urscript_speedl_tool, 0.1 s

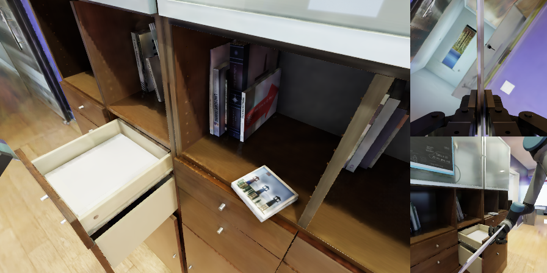R -653 383 433, -76 14 63, -45 58 -68, 6. Camera 430, 0 64 77, 100 0 0

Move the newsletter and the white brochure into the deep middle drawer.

speedl(in_tool([0.051, 0.019, 0.002, 0.00, -0.02, 0.72]), a=5)
rq_move(254)
